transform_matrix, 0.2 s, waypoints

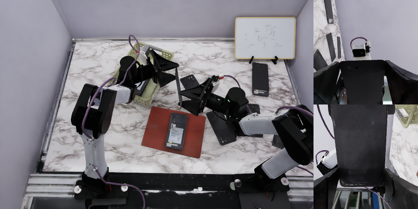R 283 -19 199, 50 87 0, 0 0 -100, 75. L 408 9 200, 35 -94 0, -1 0 100, 75. Camera -155 76 940, 49 0 -87, -3 -100 -2
right matrix: 0.865 -0.001 0.501 0.283 -0.501 0.004 0.865 -0.019 -0.003 -1.000 0.003 0.199; gripper: 0.075
left matrix: 0.936 -0.014 0.352 0.408 0.352 -0.001 -0.936 0.009 0.014 1.000 0.004 0.200; gripper: 0.075

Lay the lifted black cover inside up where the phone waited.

right matrix: 0.865 -0.003 0.501 0.284 -0.501 0.013 0.865 -0.019 -0.009 -1.000 0.009 0.200; gripper: 0.061
left matrix: 0.936 -0.013 0.352 0.408 0.352 0.000 -0.936 0.009 0.013 1.000 0.004 0.200; gripper: 0.092
